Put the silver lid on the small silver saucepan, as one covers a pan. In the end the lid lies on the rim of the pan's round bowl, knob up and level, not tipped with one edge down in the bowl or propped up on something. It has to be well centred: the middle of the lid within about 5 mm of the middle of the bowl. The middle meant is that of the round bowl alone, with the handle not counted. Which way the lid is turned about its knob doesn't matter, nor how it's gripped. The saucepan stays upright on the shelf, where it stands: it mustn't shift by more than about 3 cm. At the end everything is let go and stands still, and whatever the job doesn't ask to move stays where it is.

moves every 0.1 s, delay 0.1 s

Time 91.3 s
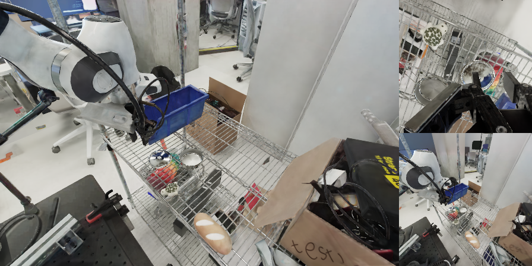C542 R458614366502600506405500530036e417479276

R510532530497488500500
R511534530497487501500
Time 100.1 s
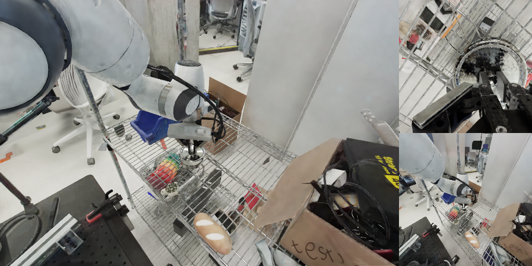C542 R498643384502600500401502510017e445511300

R497497499500499503490
R498498499
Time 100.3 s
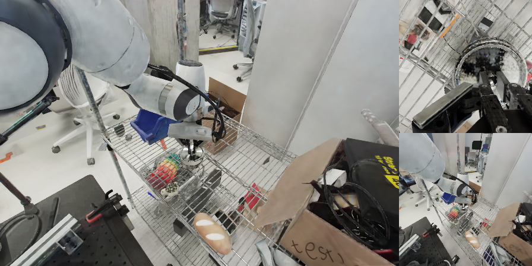C542 R498643384501600500400501509017e445511300

R498499500
R498499500
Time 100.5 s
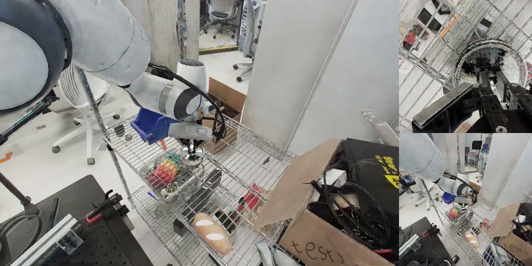C542 R497643384500600500400500509017e445511300

hold
hold
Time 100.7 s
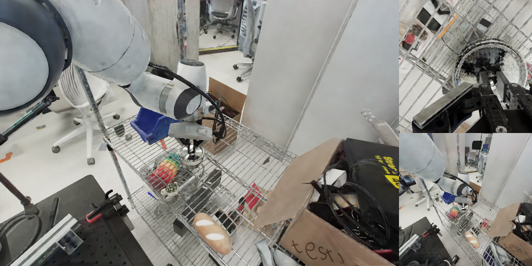C542 R497643384500600500400500509017e445511299

hold
hold
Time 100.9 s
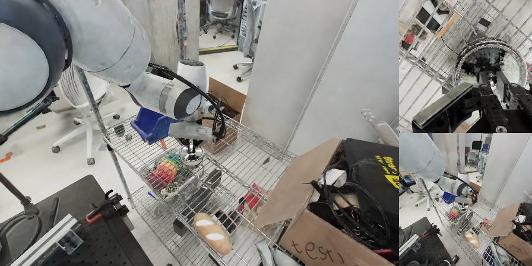C542 R497643384500600500400500509017e445512299

hold
R500504499
R499508499
R499511499
R499513500
R500514501
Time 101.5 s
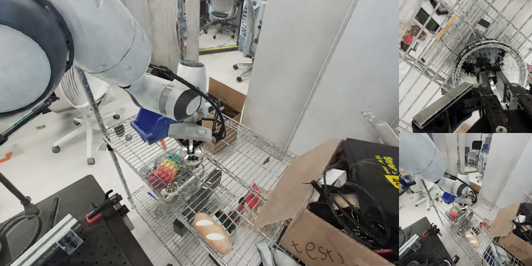C542 R496644383499600499400499509017e445512300

R501511502
R503510503
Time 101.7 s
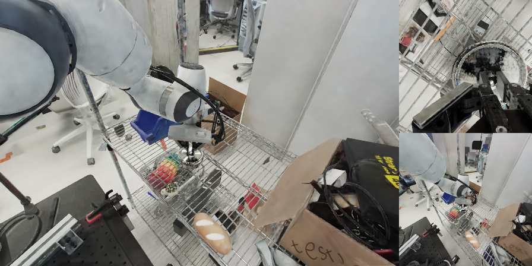C542 R496646383498600499400498509017e445513300

R504510504
R504509505
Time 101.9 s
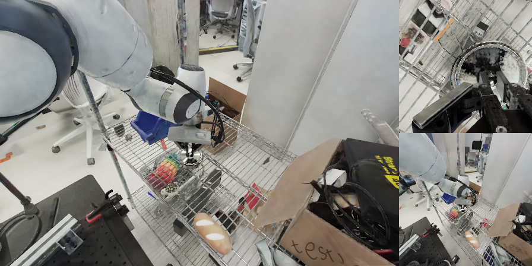C542 R496647382498600498400498509017e446513300

R505509505
R505507505
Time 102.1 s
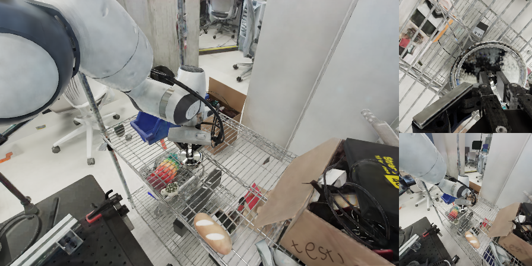C542 R495648382498600498400498509017e446514300

R505506505
R505505505
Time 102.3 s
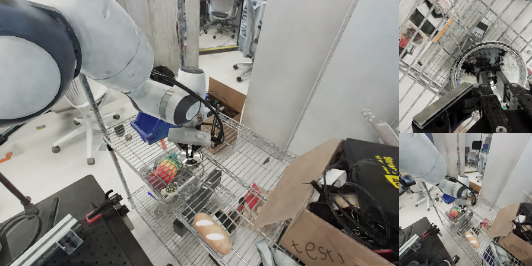C542 R495648382498600498400498509017e446514300

R505504505
R505503504
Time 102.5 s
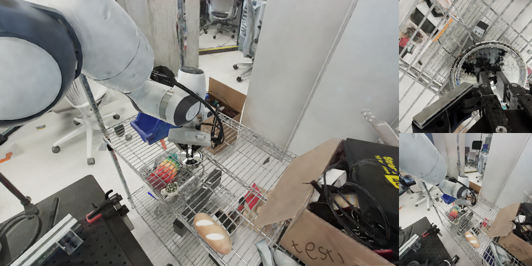C542 R496648383498600499400498509017e446514301

R504502502
R503501501
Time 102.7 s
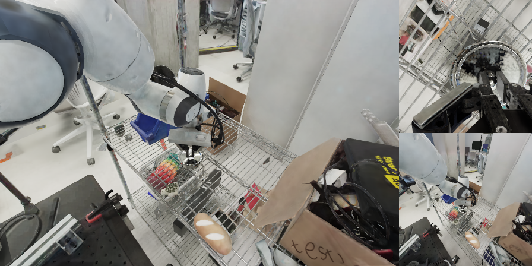C542 R496649384499600500400499509017e446515301

R502500500
hold
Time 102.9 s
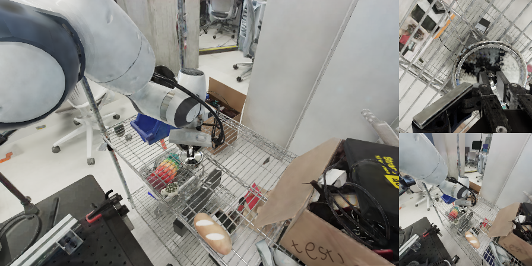C542 R497649384499600500400499509017e446515301

hold
R500500500499500499536
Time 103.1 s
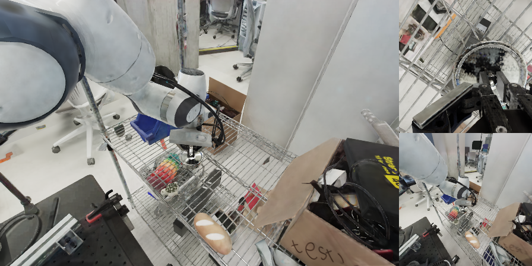C542 R497649384499600500400499509017e446515301

R499500500499500499536
R499500500500500500536
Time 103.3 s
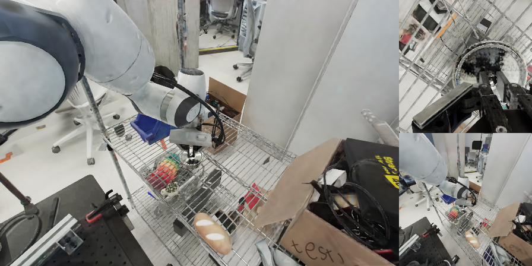C542 R497649384500600500400500508026e446515301

R499500499500501500527
R500500499500501500517
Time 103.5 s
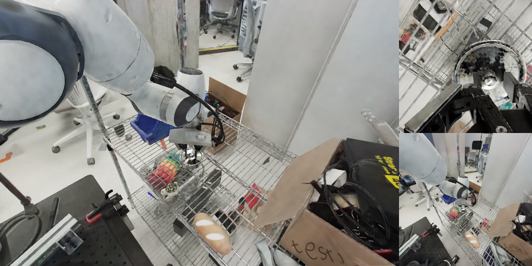C542 R497649384500600500400500508045e446515301

R500500499500501500507
hold
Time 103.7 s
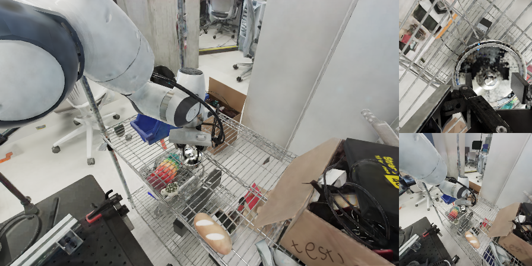C542 R497649384500600500400500509053e446515301

hold
hold
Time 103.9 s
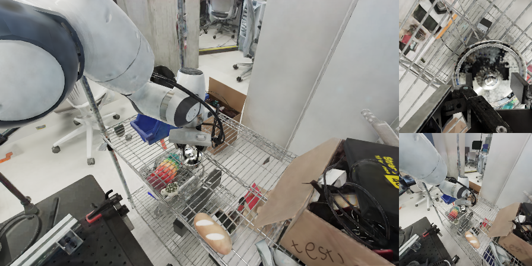C542 R497649384500600500400500509052e446515301

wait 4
R499494499
R499489499
R499478498
R498468498
R494456493
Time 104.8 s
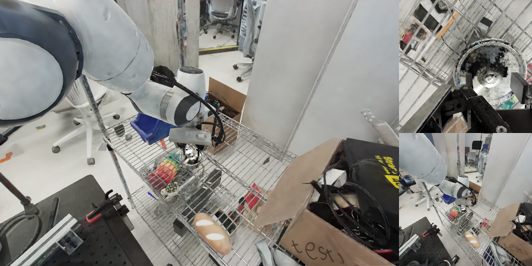C542 R498646385501600501400501509052e445514301

R489449486
R483451481498500502500
